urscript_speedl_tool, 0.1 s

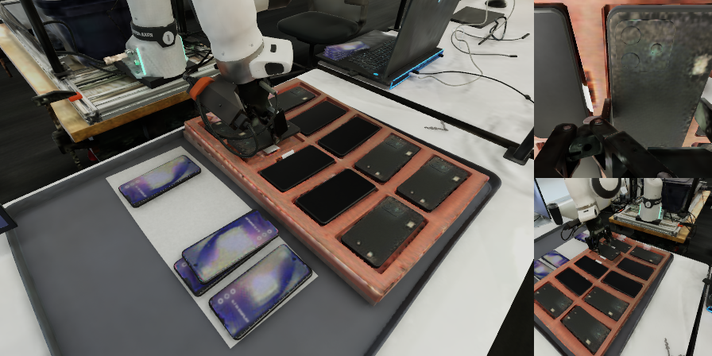R 4 398 560, 23 95 19, -64 0 76, 75. Camera 466, 1 69 72, 100 -2 0

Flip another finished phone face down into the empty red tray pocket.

speedl(in_tool([-0.009, 0.000, 0.023, 0.00, 0.00, 0.00]), a=5)
rq_move(127)
